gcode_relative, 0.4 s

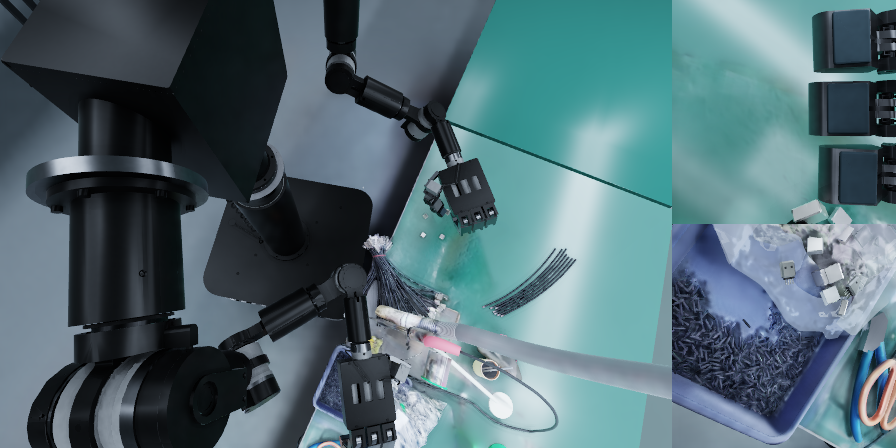R 369 -445 85, -9 5 -99, 35 94 1, 99, tips -113 -47 141, -147 -157 135, -123 -180 134, -97 -198 127. L 520 46 59, 13 16 -98, 90 -43 5, 12, tips -113 71 126, -91 89 118, -66 106 119, -43 123 111. Base. Camera 254 -320 920, -6 31 -95, 98 19 0

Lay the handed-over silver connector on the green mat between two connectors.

T1 G91 G1 X11.5 Y-7.9 Z-6.4 A-0.5 B0.5 C-3.5 S99.8
T1 M100 (thumb) -0.1 1.1 0.5
T1 M100 (index) -1.2 -1.3 -0.3
T1 M100 (middle) -1.0 -1.2 -0.2
T1 M100 (ring) -1.1 -1.4 -0.4
T2 G91 G1 X4.5 Y-2.3 Z-42.4 A-1.3 B7.4 C2.4 S11.1
M100 (base) 0.1 0.0 0.0
